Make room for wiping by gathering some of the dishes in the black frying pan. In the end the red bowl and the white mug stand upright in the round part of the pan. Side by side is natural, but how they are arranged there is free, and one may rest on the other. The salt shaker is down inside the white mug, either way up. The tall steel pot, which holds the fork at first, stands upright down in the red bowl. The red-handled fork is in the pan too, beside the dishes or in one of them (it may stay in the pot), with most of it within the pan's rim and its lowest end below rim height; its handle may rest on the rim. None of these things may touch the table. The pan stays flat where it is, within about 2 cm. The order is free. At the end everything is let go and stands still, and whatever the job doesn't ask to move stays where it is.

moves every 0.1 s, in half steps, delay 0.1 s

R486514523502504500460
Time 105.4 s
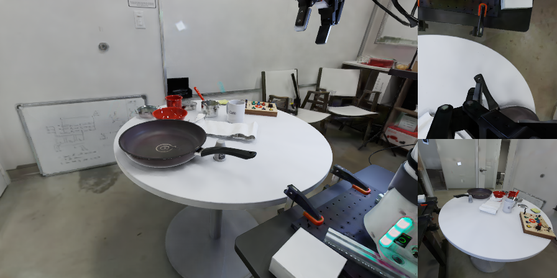C528 R550506372484596478423473442087e627436287

R471526545502510502460
R449550579502518504460
R433568603502524504461
R421580620500528504470
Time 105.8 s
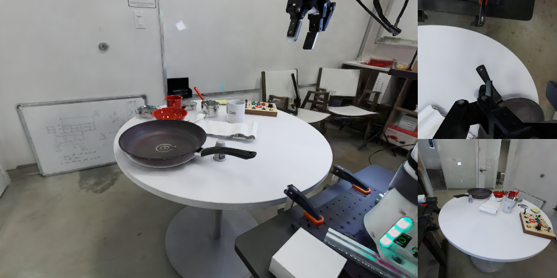C528 R545510381480596483420474446056e623432293

R416586630498528504480
R411584635498530504489
R408582641500530504500
R406580643500530504500
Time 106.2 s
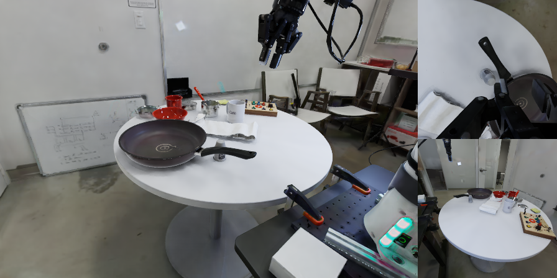C528 R535522396475596487415472455035e613425307

R402580642500530504500
R400582642499530506500
R396582642499530506500
R396584644501530506500
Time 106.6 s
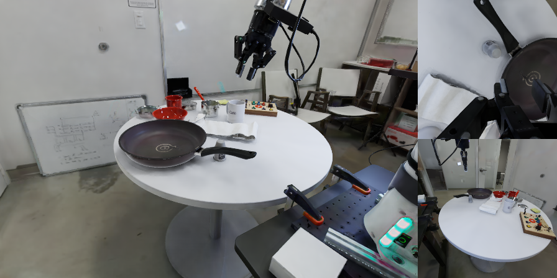C528 R522536418470595494410470469035e596422329

R394584646501530506500
R394586646501530506500
R394586646501530506500
R394588646503530506500
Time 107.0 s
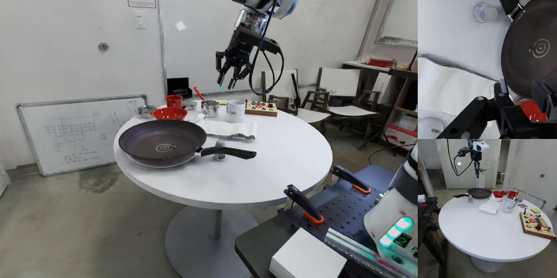C528 R512546435468595499407468480035e583427346

R394588648503530508500
R394588648503530508500
R394588650503530508500
R393586652505532509500
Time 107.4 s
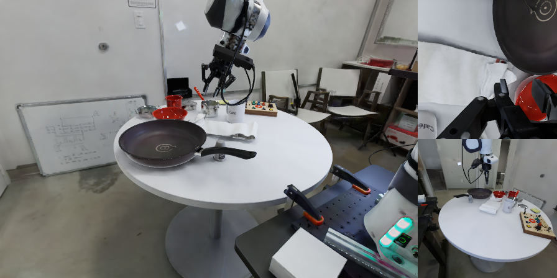C528 R499559455466594506406466492035e570438362

R393588652505532511500
R393586652505532511500
R395586652505530511500
R407576637505526509500
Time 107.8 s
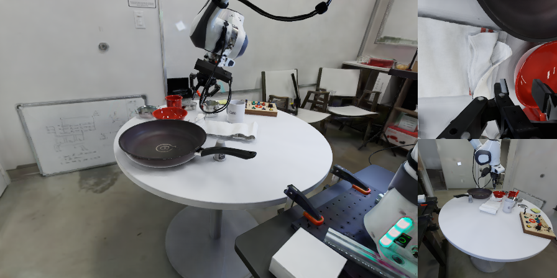C528 R485572476464592514408463507035e559457376

R419568622507522507500
R443544584506516505500
R460522554504510502500
R474504533
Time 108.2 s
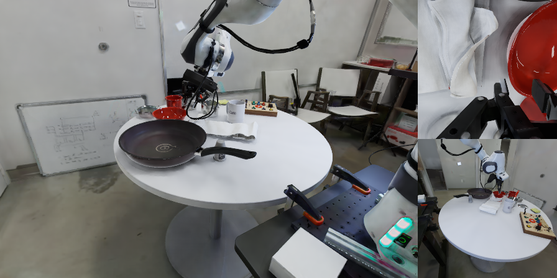C528 R478581487463591519409460514035e553472383

R484494522
R490492515
R493496511
R495500508
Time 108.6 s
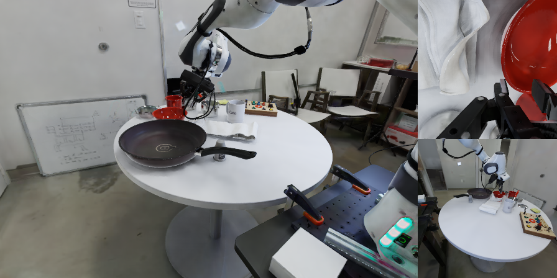C528 R476581490462590520410459515035e551475384

R496502504
R498504502
hold
hold
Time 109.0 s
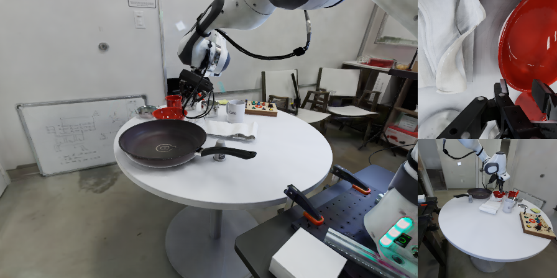C528 R475581491463591520410460515035e551476384

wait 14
R502514482
R504528466
R497552455
R489566451
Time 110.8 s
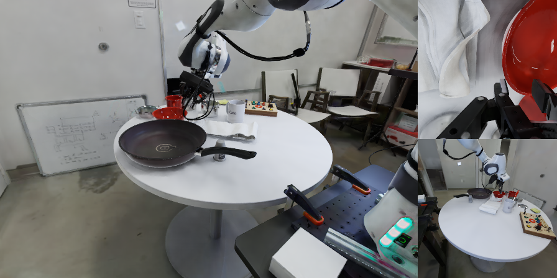C528 R476584489464591519409461516035e550477384

R482564464
R480558480
R480546496506498503500
R483536504506498503500
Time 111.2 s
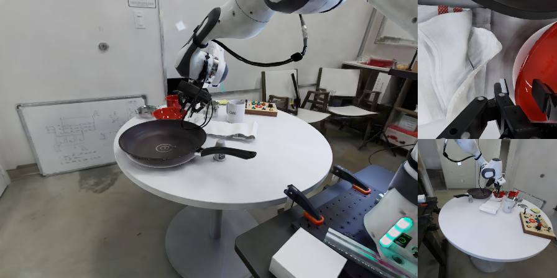C528 R474592483464592518409461516035e549479383

R483522510506498505500
R483512512506498505500
R485506512506498505464
R485506510506498505464
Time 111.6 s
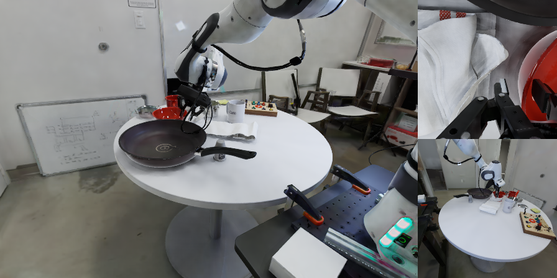C528 R474595483465592518409462516034e548481383

R487506511506498505467
R487506509506498505477
R489508507504498504487
R493508505502498502495
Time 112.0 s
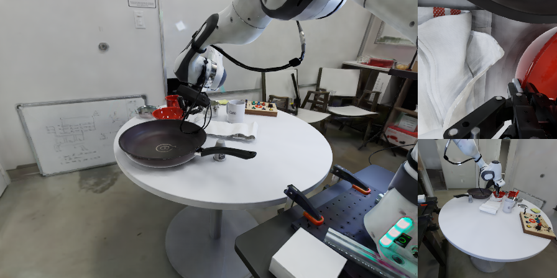C528 R472595484463591519410460515005e548482384

R498508504502498502495
R502506502500500500495
R502506500
R502506498
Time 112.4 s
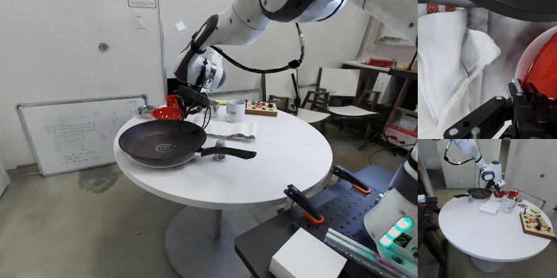C528 R472595485462590520410459514005e548482384

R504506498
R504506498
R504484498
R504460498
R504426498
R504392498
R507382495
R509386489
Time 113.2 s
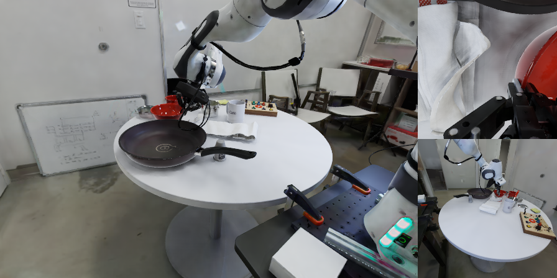C528 R470589486461590521410458514004e549480383

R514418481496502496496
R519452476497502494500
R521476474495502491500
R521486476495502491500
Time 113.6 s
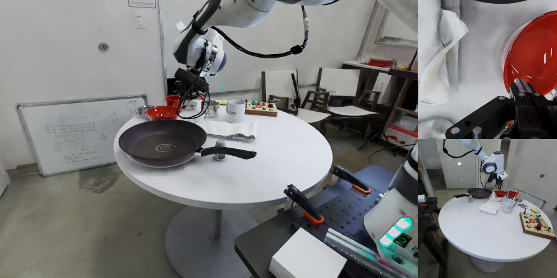C528 R469579487459589521411456513000e550474382

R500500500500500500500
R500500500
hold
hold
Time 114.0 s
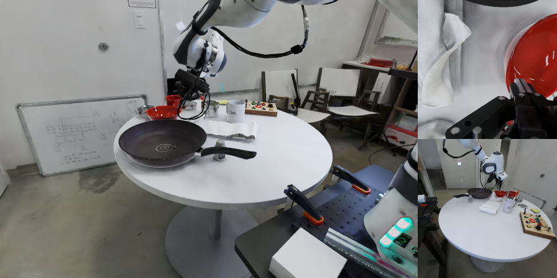C528 R470580486460589521411457513000e550474382

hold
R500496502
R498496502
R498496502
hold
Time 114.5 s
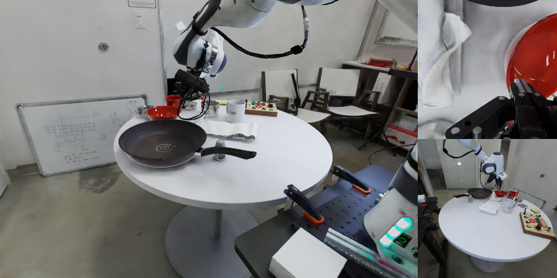C528 R470580487460589521411457513000e550474382

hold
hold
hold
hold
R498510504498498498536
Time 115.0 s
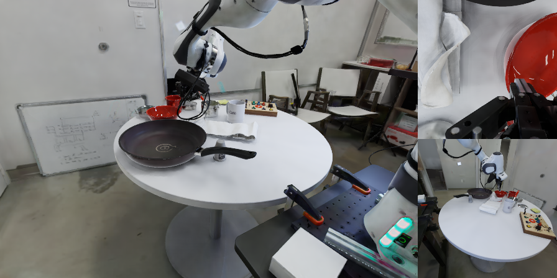C528 R469580487459589521411456513000e550475382

R493520507498498496536
R491532511496500496533
R487542513497500494524
R482552516497500494515
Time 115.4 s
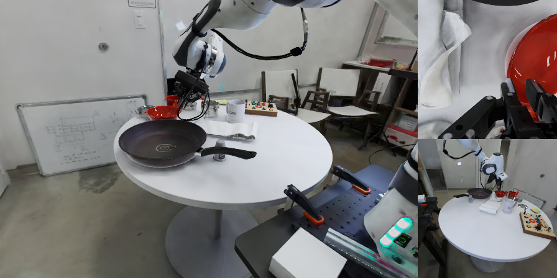C528 R469582487460589521410457512029e549477383

R480558518497502494506
R478562518496502496500
R474562517
R476554516
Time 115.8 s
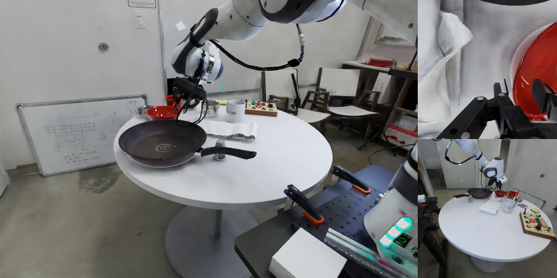C528 R467590488461590519410459512036e548485384

R478544514
R483530510
R487516507
R491508505498502496464
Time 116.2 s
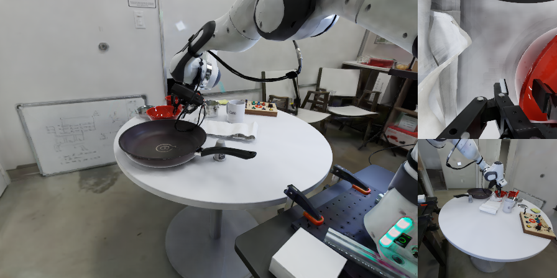C528 R465595489461590519410458512036e547491385

R494504503498502496464
R496504502498502496467
R498506502498502496476
R498506500498500496486
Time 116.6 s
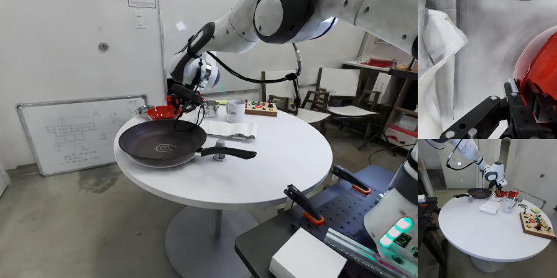C528 R464595490461590519410459513009e547492385

R496506500
R498506500
R500506500
R502506498
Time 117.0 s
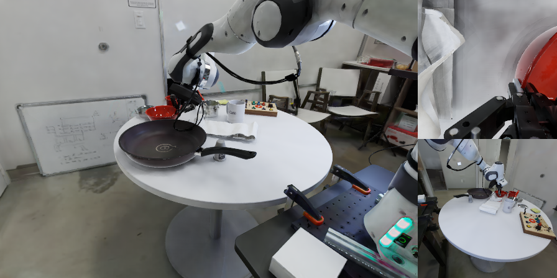C528 R463595490463591519409460513004e546494385

R504506498
R504506498
R504506498
R504482498
R504460498
R504426498
R502392498
R501382494
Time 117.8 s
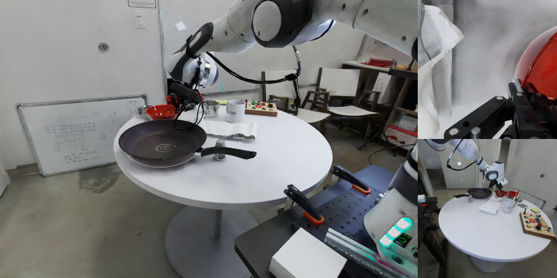C528 R463592491463591519409460512004e546493385

R503386488
R508420485
R512450481
R512472481
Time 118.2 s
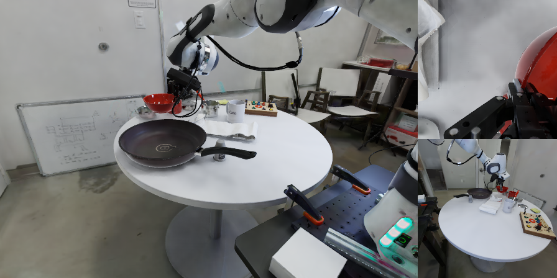C528 R462579492462591520409460512004e547486384

R512482483
R510480485
R507476489
R507476489
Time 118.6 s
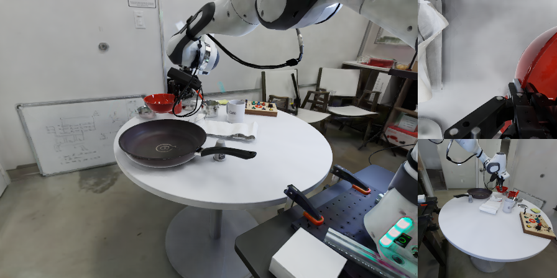C528 R463579491463591519409460512004e547484383

R507484491
R507496491
R507506495
R502510498
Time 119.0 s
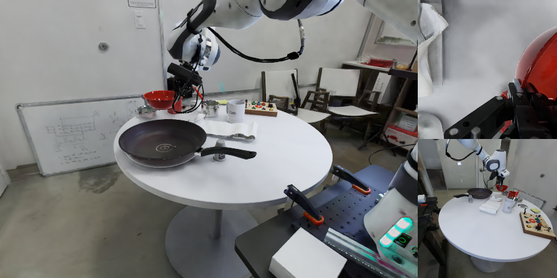C528 R464576489463591518409460513004e547480383

R500508502
R496504504
R495502506
R493500505
